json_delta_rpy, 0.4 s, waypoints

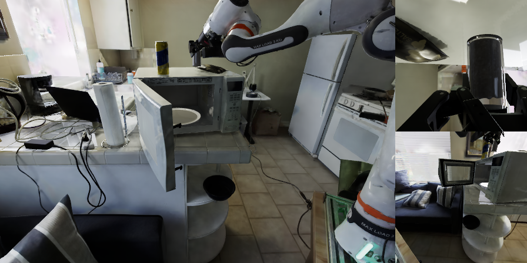R 766 -179 720, 71 -46 -53, 55 84 0, 43. Camera 269 659 767, 45 -79 -42, -86 -51 2

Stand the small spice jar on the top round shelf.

{"arm": {"position": {"x": -54.2, "y": 20.3, "z": -8.3}, "rotation": {"roll": 1.5, "pitch": 5.2, "yaw": 1.8}, "grip": 0.04}}
